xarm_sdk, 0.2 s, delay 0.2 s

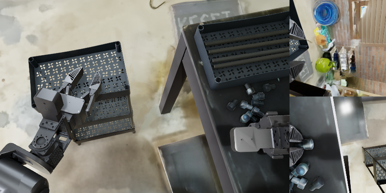R 269 -302 760, 21 6 -98, 98 -5 20, 11. L 481 109 789, 88 -40 -26, -40 -92 5, 42. Camera 147 -4 1467, 35 -4 -94, -12 -99 0
right.set_servo_cartesian([268.6, -302.2, 760.1, 168.2, -3.7, 88.0])
right.set_gripper_position(95)
left.set_servo_cartesian([481.4, 109.1, 788.7, 168.4, -74.4, -12.4])
left.set_gripper_position(376)

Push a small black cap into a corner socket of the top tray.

right.set_servo_cartesian([268.9, -301.1, 759.9, 168.2, -4.1, 88.0])
right.set_gripper_position(0)
left.set_servo_cartesian([481.3, 109.2, 788.8, 168.6, -74.4, -12.6])
left.set_gripper_position(380)
